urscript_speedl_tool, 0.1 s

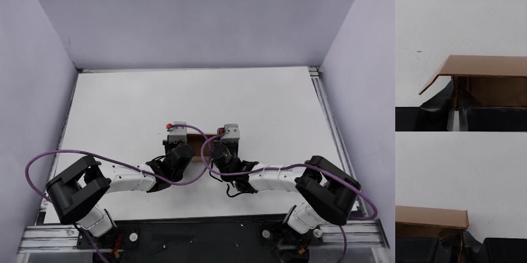R 85 875 483, -1 34 94, 100 -1 1, 1. L -83 875 484, 1 35 94, 100 0 -1, 1. Camera 969, -1 85 52, 100 1 0

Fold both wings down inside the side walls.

speedl(in_tool([-0.026, -0.002, -0.008, -0.02, 0.44, -0.01]), a=5) # right
rq_move(255) # right
speedl(in_tool([-0.024, 0.001, -0.008, -0.03, 0.47, 0.01]), a=5) # left
rq_move(255) # left
